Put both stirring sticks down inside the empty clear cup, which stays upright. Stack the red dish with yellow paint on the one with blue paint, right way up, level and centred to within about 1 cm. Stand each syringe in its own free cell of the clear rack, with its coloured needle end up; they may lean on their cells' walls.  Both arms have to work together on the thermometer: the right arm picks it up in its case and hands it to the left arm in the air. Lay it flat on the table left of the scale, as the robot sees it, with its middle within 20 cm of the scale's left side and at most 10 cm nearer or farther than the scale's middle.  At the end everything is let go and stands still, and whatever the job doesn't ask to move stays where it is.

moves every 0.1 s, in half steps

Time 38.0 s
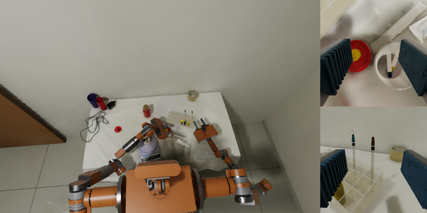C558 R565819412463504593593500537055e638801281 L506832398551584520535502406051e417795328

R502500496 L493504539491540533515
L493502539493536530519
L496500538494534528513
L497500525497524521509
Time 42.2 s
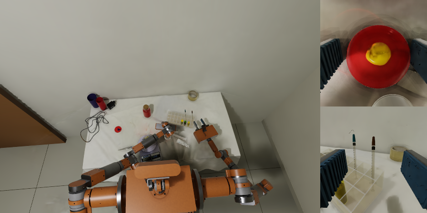C558 R565819411463504593593500537055e638801280 L504850408504595531599500486065e443783330

L500500500500500500490
L500500500500500500490
L500500500500500500490
L500502500500500500490
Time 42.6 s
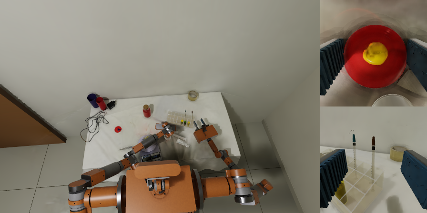C558 R565819411463504593593500537055e638801280 L504850408504595531599500486059e443783330

L500500500500500500495
L500500500500500500495
L500500500500500500495
L500500500500500500505
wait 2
L498488499
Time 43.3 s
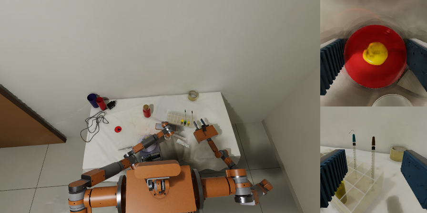C558 R565819411463504593593500537055e638801280 L504850408504595531599500486059e443783330

L498474499
L499448502
L499428502
L477434498
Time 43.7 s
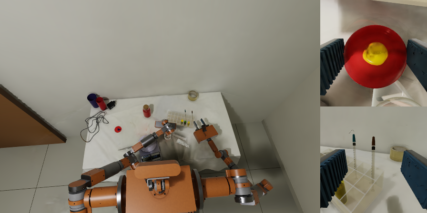C558 R565819411463504593593500537055e638801280 L503840407504595531599501486059e443782331

L453446496
L415470490
L382490484
L371496483
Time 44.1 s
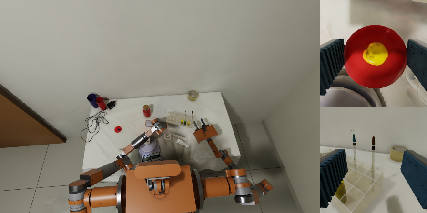C558 R565819411463504593593500537055e638801280 L483831405504595532599500486059e428791330

L367498484
L364498485
L364498485
L365500483
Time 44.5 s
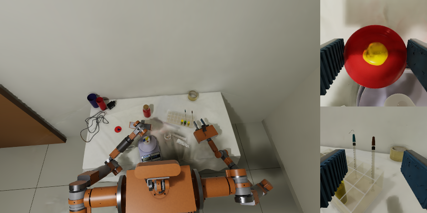C558 R565819411463504593593500537055e638801280 L454830401505595532599500486059e407799325

L363498482
L365498483
L362496484
L371498483
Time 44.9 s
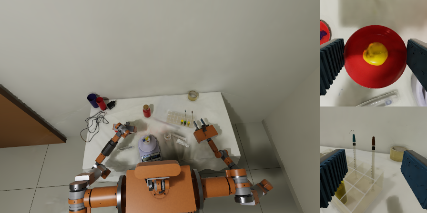C558 R565819411463504593593500537055e638801280 L426830397505595532599500486059e387802318

L378498484
L415498488e451504471
L446500493e476502480
L479500497
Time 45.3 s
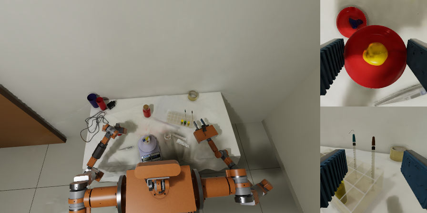C558 R565819411463504593593500537055e638801280 L409830395504595531599501486059e376802313

L495502498
L500500500
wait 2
L493506510
L488512521
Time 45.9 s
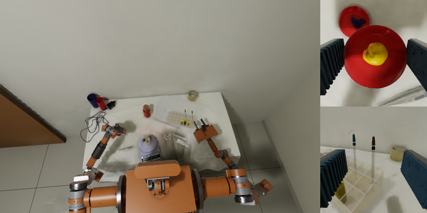C558 R565819411463504593593500537055e638801280 L408831396504595531599501486059e376802313

L475526546
L465536568
L467544558
L475548546
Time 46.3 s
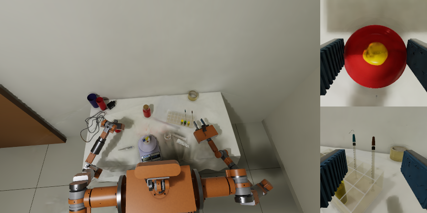C558 R565819411463504593593500537055e638801280 L403839408504595532599501486059e374799317

L487548523
L498542505
L499530497
L499520497
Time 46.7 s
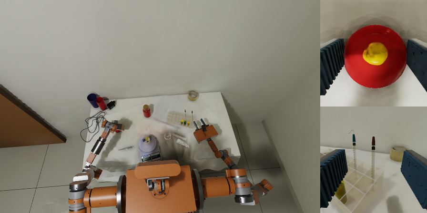C558 R565819411463504593593500537055e638801280 L401847410504595531599500486059e374800316

L500510500498500499518
L500502500498500499518
L500498500501500498511
hold
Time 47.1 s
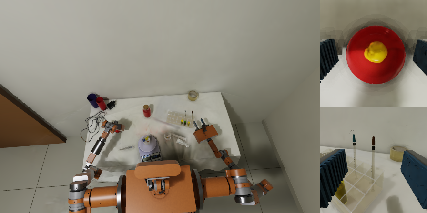C558 R565819411463504593593500537055e638801280 L401847410504595531599500486077e374800316

hold
hold
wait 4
L500488500
L502474501
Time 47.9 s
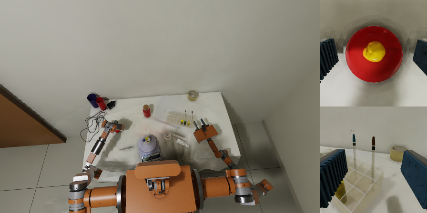C558 R565819411463504593593500537055e638801280 L401846410505595531599500486077e374800316

L500448496
L496426489
L488416477
L483412464
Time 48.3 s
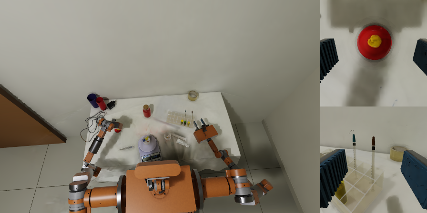C558 R565819411463504593593500537055e638801280 L400830405505595531599500486077e372798318

L486436472
L490462482
L497480492
L498494499
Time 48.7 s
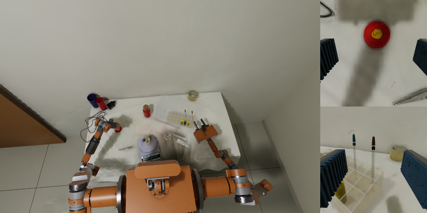C558 R565819411463504593593500537055e638801280 L398823402505595531599500486077e370797318

hold
hold
hold
hold
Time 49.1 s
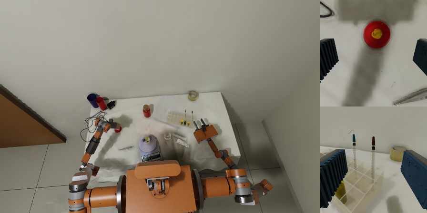C558 R565819411463504593593500537055e638801280 L398823402505595531599499486077e370797318

hold
hold
hold
hold
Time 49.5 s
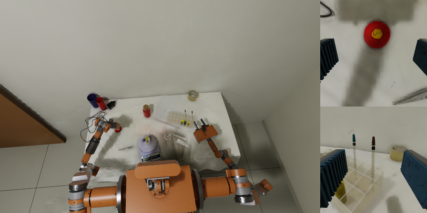C558 R565819411463504593593500537055e638801280 L398823402505595531599499486077e370797318

hold
hold
hold
hold
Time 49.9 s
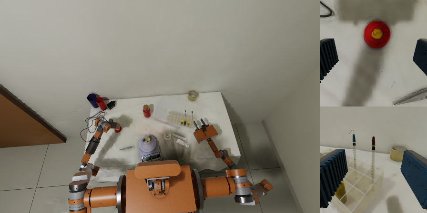C558 R565819411463504593593500537055e638801280 L398823402505595531599499486077e370797318

done
